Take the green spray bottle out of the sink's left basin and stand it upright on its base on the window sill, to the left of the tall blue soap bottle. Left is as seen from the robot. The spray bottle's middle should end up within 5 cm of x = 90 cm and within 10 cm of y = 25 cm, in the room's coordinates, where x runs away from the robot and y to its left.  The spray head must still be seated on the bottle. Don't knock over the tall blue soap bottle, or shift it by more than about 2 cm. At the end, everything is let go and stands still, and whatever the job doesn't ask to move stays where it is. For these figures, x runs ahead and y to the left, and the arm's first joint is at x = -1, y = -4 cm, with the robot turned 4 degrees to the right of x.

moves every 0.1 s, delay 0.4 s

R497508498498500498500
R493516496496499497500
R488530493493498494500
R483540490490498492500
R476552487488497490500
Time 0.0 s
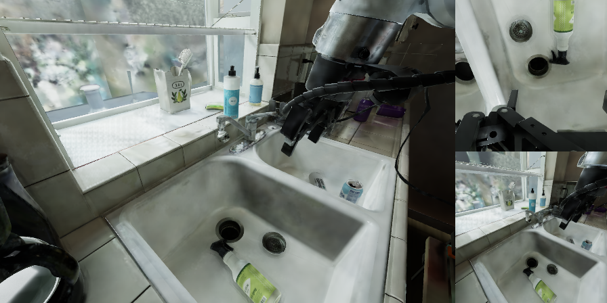C532 R536551330487598513421498439087e650473266

R471559485485497489500
R468566484484497488500
R466570484483497487500
R467572485484497487500
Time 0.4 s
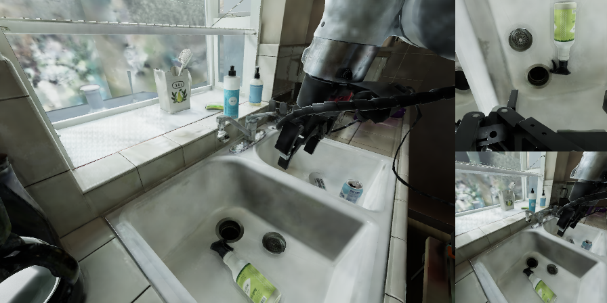C532 R535560329493599508421499438087e645473270

R467573485484497487500
R470573486485497487500
R472573488487498487500
R474574490488498488500
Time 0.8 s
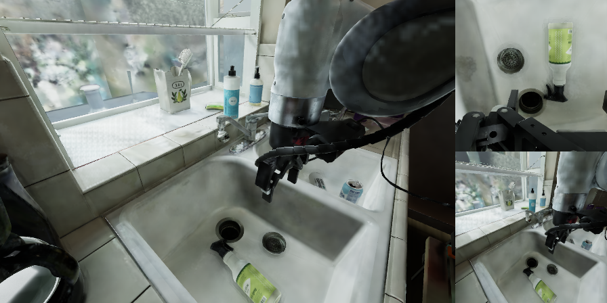C532 R529580324504600495424500435087e631475282

R476574492490497488500
R479571495492498489500
R482568496494498491500
R485558499495499492500
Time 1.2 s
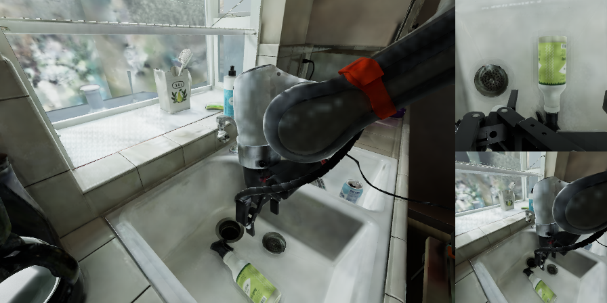C532 R522603320514597481425498433087e613483296

R488550501497499494500
R489537504499500495500
R491527505500500497500
R493515505
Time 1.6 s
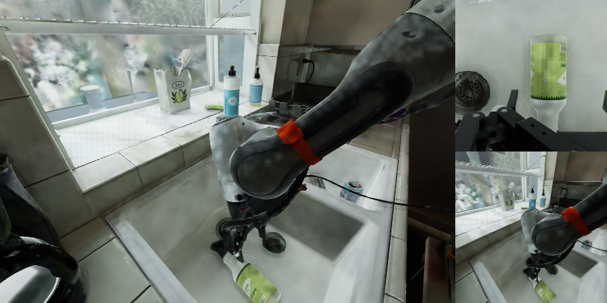C532 R517627316524593472427498431087e598497307

R494506505
R495501506
R496499506503500499500
R497499505503500498500
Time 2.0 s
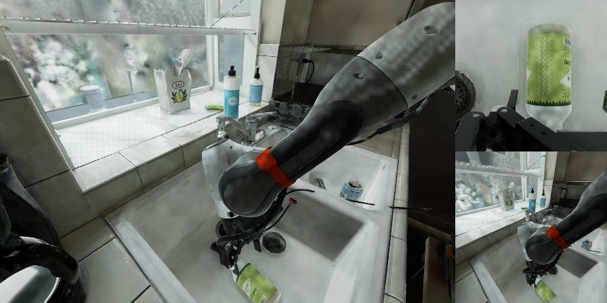C532 R516637316526591469427498431087e592505311

R498499505503500498500
R499499504
R500499502
hold
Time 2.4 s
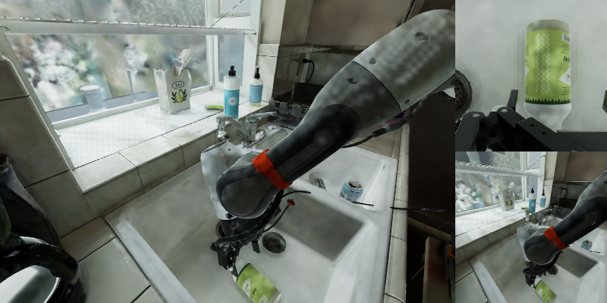C532 R515638316526591469427498431087e591506311

R502499500
hold
hold
hold
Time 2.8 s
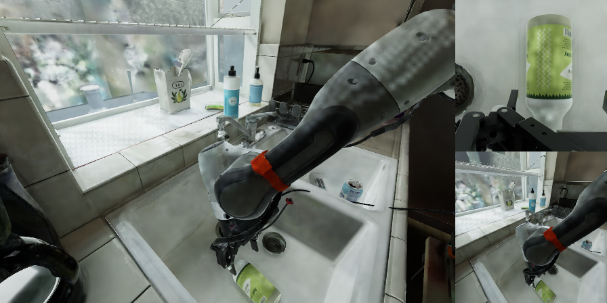C532 R514638317527592471427500431087e590507311

hold
R502510498498500499500
R503520496496500498500
R506534493495500496500
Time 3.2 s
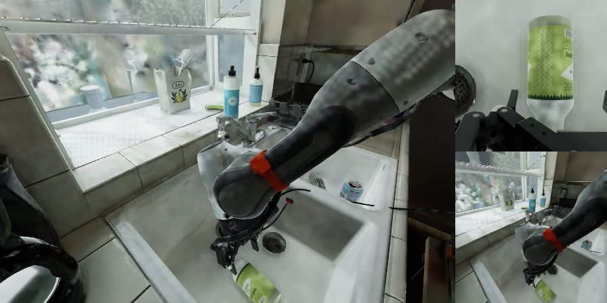C532 R514638317528591471427501431087e590507311

R507543491494500495500
R507545490494500496500
R506544490495500497500
R504534491496500499500
R502526492
R498515496
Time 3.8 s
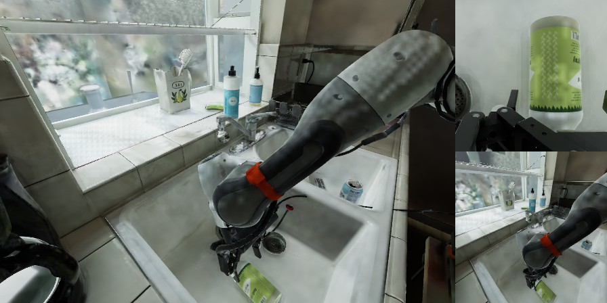C532 R517646315532589468427502432087e587512313

R496508498500499503500
R494503500500499503500
R494502501500499504500
R495502501500499504500
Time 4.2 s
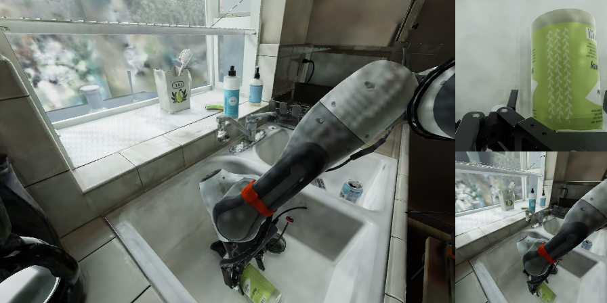C532 R521657312536586464426502432087e584519315

R496503501500499503500
R497503500500499503460
R499503499500499502460
R500502499499499502460
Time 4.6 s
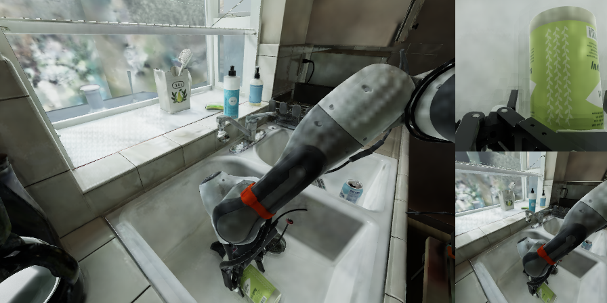C532 R520658312536586464427502432087e584520315

R502501498499499501460
R502500498499500500460
R502500498499500500460
R503500498499500500460
